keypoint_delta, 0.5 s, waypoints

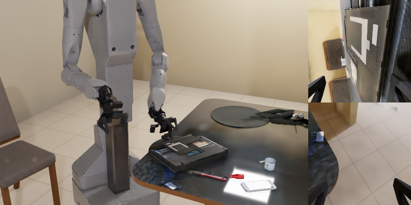R -175 688 1494, 35 62 -71, -84 -13 -53, 89. L 111 843 1784, 50 32 -81, -16 95 28, 89. Base. Camera 907, 0 34 94, 100 0 0

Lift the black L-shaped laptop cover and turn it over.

R500500500 L509499481502494498499502502 B500500500
